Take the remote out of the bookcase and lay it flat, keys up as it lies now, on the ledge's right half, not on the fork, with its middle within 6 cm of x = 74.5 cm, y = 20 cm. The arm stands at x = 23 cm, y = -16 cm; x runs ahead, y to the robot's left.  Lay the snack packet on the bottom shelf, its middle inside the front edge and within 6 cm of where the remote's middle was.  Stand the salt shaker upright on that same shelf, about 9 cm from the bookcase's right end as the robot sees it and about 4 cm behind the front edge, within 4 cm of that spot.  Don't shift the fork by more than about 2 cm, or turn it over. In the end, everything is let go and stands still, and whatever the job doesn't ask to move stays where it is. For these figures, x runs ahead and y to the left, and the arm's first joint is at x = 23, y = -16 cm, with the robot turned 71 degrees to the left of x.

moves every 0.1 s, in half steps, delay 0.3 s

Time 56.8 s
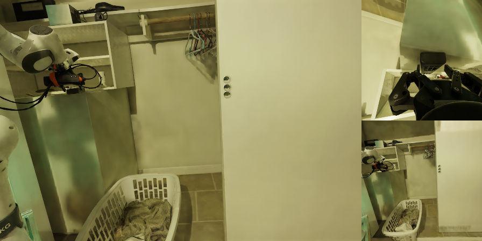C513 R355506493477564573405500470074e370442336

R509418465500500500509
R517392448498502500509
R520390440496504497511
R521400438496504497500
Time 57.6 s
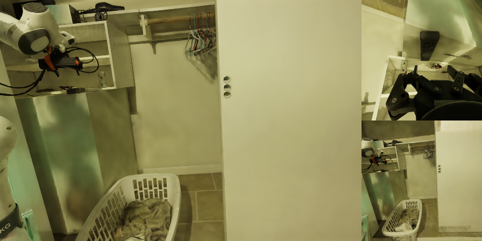C513 R356486489474562574405500468087e368443326

R514514486492506497500
R512512486492506497500
R510508487496504499500
R504504488
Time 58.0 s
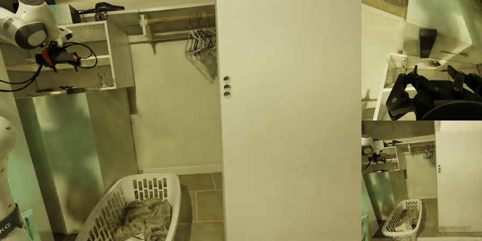C513 R356483487475562574405500468087e367444323

R499502490
R499502492
R499502494
hold
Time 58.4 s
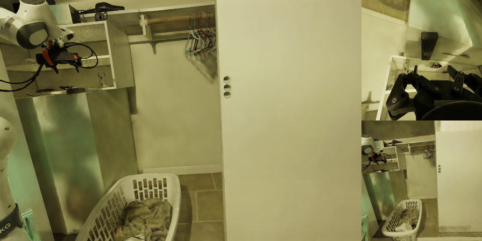C513 R358484486476564573405499469087e367444323

hold
hold
hold
hold
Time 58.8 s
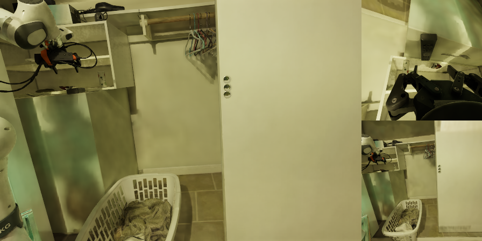C513 R358484485477564573405500470087e366444322

hold
hold
hold
hold
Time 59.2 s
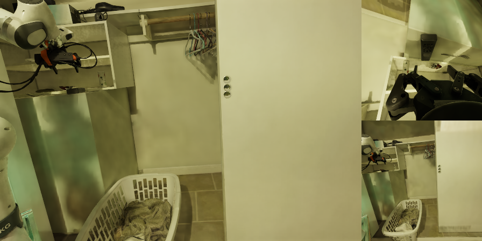C513 R358485485477564573405500470087e366444322

hold
hold
hold
hold
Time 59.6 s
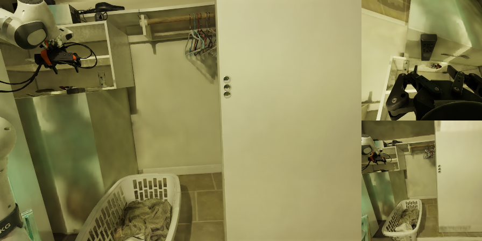C513 R358485485477564573405500470087e366444322

hold
hold
hold
hold
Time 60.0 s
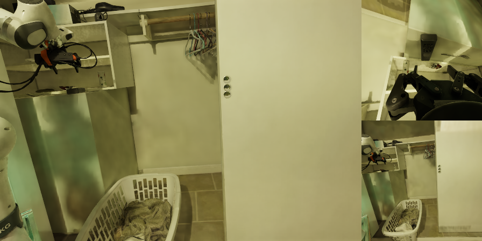C513 R358485485477564573405500470087e366444322

done
